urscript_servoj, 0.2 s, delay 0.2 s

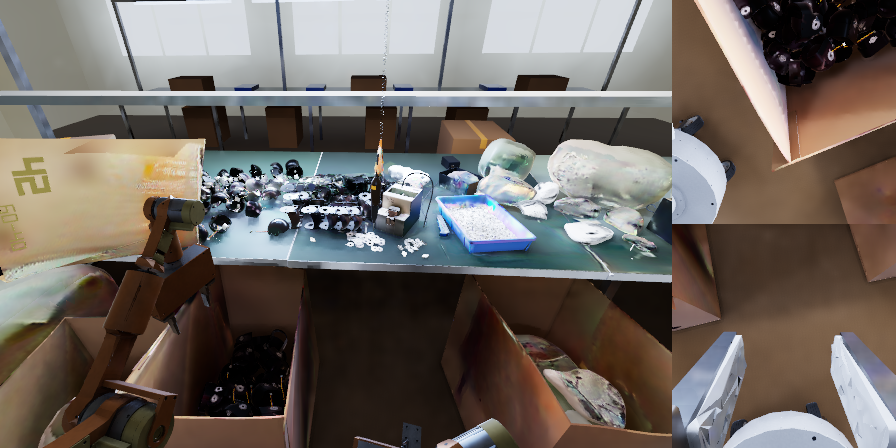R joints 139 -113 -108 -110 -32 117 36, 490 -102 113, 43 -10 -90, -24 -97 -1, 29. L joints 4 96 -103 -65 10 125 -75, 774 353 147, 0 1 -100, 91 -42 0, 84. Base. Camera 248 -1 713, 86 2 -52, 2 -100 -1
servoj([2.4316, -1.9743, -1.8910, -1.9192, -0.5535, 2.0484, 0.6234]) # right
rq_move(167) # right
servoj([0.0659, 1.6762, -1.7926, -1.1341, 0.1703, 2.1787, -1.3107]) # left
rq_move(1) # left
set_base([0.000, 0.000, 0.0000])

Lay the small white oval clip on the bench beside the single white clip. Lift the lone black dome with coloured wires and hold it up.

rq_move(168) # right
set_base([0.019, -0.008, 0.0055])
